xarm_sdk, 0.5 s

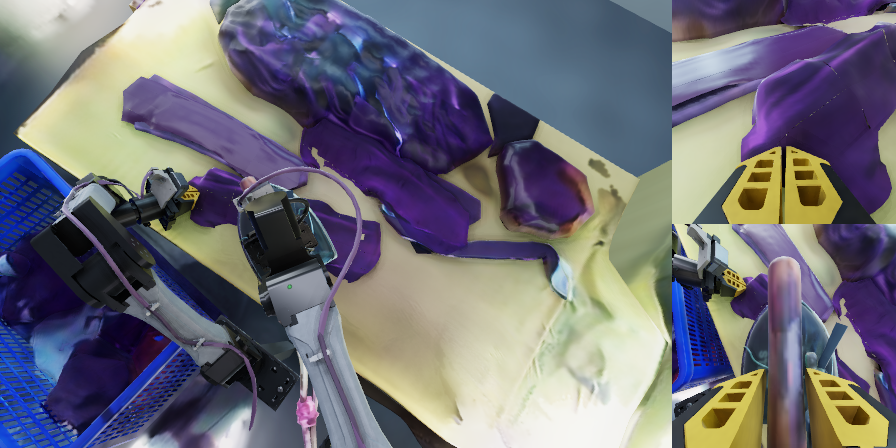R 231 241 199, 25 55 -80, 92 -40 1, 30. L 208 487 18, 80 -28 -53, -34 -94 -2, 0. Camera 150 46 888, 21 15 -96, 59 -81 0
right.set_servo_cartesian([231.3, 241.1, 199.5, 179.0, -37.3, 67.3])
right.set_gripper_position(276)
left.set_servo_cartesian([207.9, 487.3, 18.0, -177.6, -57.7, -21.9])
left.set_gripper_position(0)

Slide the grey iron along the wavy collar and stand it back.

right.set_servo_cartesian([234.3, 169.4, 205.9, 180.5, -36.9, 64.1])
right.set_gripper_position(3)
left.set_servo_cartesian([202.6, 481.4, 27.9, -180.6, -55.5, -20.8])
left.set_gripper_position(4)
